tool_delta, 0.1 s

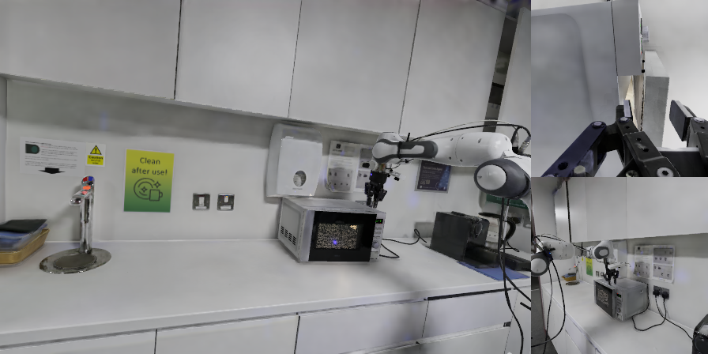R 529 200 1205, -3 99 14, 23 14 -96, 42. Camera 491, 1 10 99, 99 -11 0

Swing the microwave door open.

R499508518500500500499
